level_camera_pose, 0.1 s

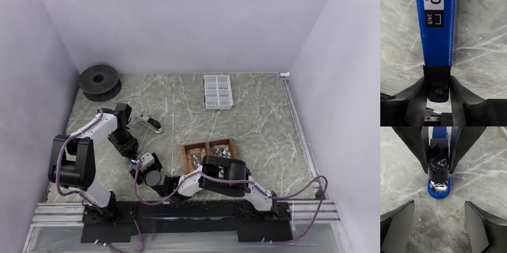R -192 923 364, -66 22 72, 73 -1 68, 66. L -236 914 410, -2 100 0, 74 2 67, 28. Camera 962, 2 86 52, 100 -2 0
R452731341434522572573499568066 L441728352498600500574502567028

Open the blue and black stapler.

R449733343434522572574499568066 L441729353498600500574502567000
